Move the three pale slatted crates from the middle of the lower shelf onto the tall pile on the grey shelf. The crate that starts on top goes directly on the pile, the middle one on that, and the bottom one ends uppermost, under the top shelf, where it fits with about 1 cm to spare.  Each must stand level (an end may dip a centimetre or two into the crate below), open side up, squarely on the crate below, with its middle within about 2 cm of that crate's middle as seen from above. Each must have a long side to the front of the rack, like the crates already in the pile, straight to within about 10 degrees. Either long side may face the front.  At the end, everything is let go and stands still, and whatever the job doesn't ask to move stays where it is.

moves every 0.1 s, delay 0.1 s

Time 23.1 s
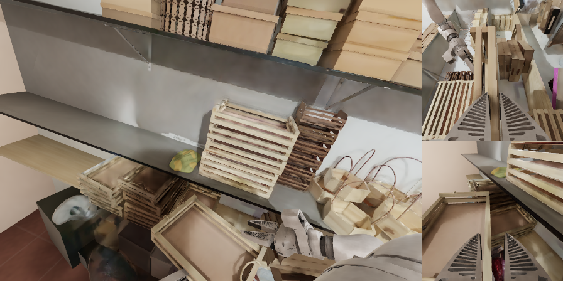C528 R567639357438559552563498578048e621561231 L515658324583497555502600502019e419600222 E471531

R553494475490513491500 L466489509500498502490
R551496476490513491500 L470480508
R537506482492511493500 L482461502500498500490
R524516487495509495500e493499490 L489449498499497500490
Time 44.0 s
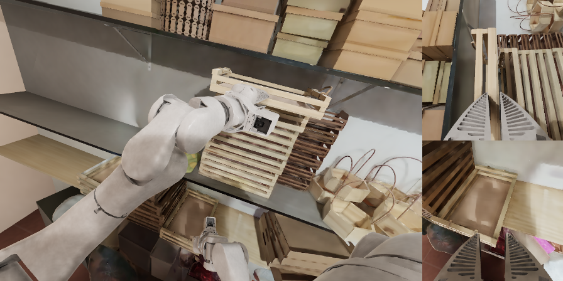C528 R532699377498581559600499505052e548607250 L551527386560499580500600501020e441577282 E471531

R502499502 L512502542
L509503533e502475515
L507502525e498477513
L502503524
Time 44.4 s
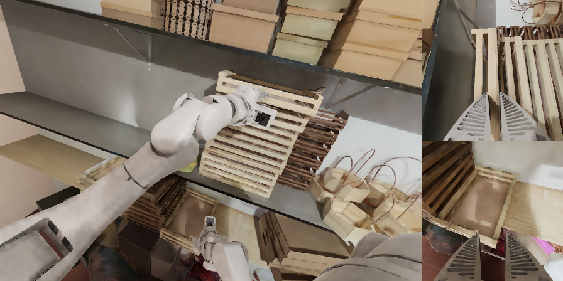C528 R532699378498581559600499505052e550607251 L557529402561499579500600501020e444569288 E471531

L499501517
Re509502502 L502501509
Re508502502 L502498504
L500498502e496493503
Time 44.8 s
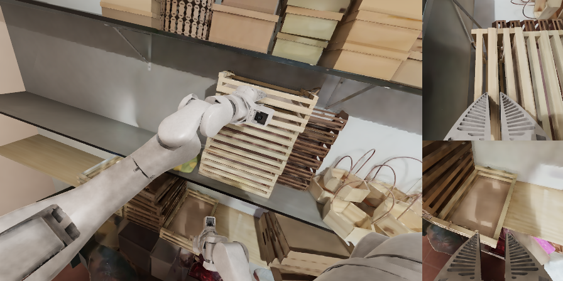C528 R532699378498581559600499504052e551607251 L557530408560499580500600501020e445565290 E471531

L500498500e495494502
L496497502
L496498502
L497498501
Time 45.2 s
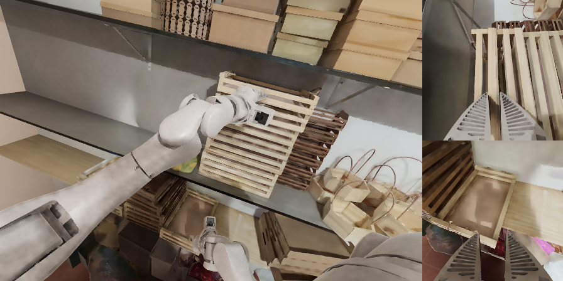C528 R532699378498581559600499505052e552607251 L558531408561499580500600501020e444564291 E471531

L498498501
L498498501
hold
hold
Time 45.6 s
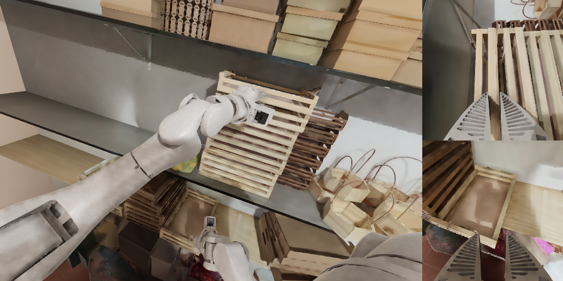C528 R532699378498581559600499505052e552607251 L558530408560499580499600501020e444564291 E471531

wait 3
L501502501501500499490
L502505502
L502509502
L502510501
L502507500e494495501
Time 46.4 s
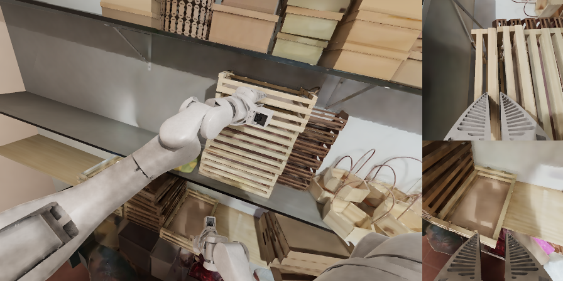C528 R532699378498581559600499505052e552607251 L557531409560498580501600502020e444564291 E471531

L502505499e493493502
L500503500
L500503500
L501503500
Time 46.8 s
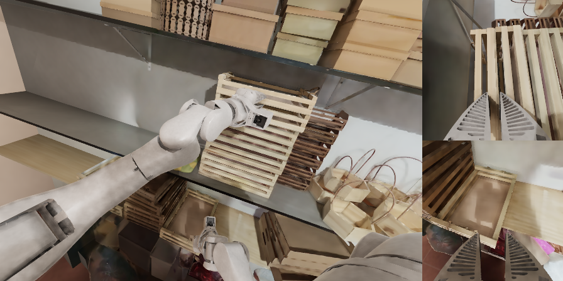C528 R532699378498581559600499505052e552607251 L558532409560497580500600503020e443563291 E471531

L501503500
L501503499
L501502499
L501502500
L501502500
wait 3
R502504507500503500500 L501501500500500500509
R505508515500505500500
R510515532500509501500 L500501500500500500514
R514521544500513501500 L500501499500500500507
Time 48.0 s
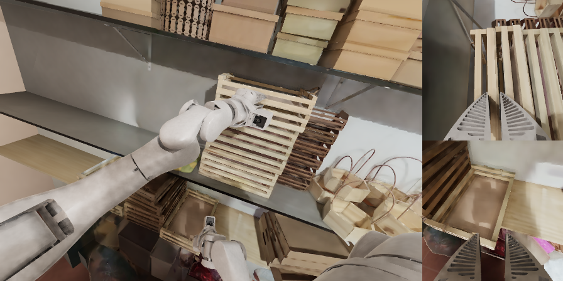C528 R534702381501581558600499500052e549608256 L558532409560497580501600503022e442562291 E471531

R512524550501515501500 Le495495501
R511524553501515500500 L499499498e493494501
R511522552501513500500e482494561 L494497493
R509520550501511501500e487490562 L491495487
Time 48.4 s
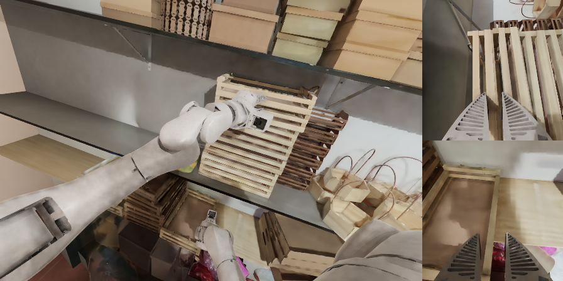C528 R540714398513582556598499480052e540607275 L558533408560498580500600502028e441562291 E471531

R511519540501508500500 L485498474
R506517531501504500500 L479499463
R504515524 L474500453
R506514522 L470501448
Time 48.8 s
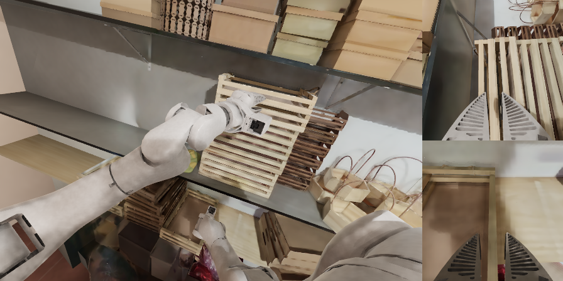C528 R543724410518582555596499471052e536603295 L553532396561498580500600503028e434567287 E471531

R504509517 L467508448500501499500
R502503513 L465515451
R500499509 L462525455500502500500
R500497506 L460531457500503500500
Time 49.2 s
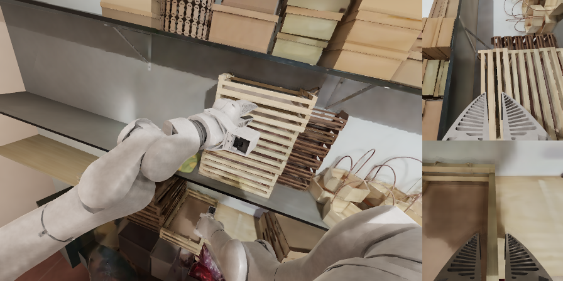C528 R544728415518582555596499470052e535598306 L540536375562497578501600503028e420577273 E471531

R500498504 L460537457500503500500
R500498503 L461539457499503501500
R500498503 L466536462499503501500
R500498502 L470531466
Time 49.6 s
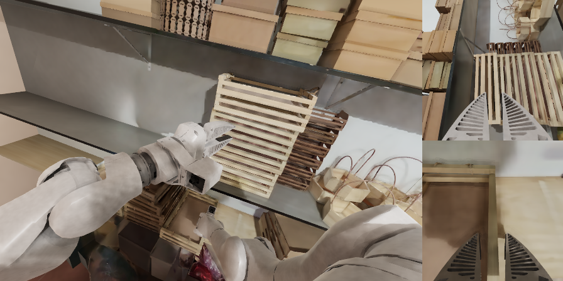C528 R544728416518581555595499470052e535598307 L525548358566496575501600504028e404581249 E471531

L482521478
L492512489499501501500
R500502498 L497502496
L499499498
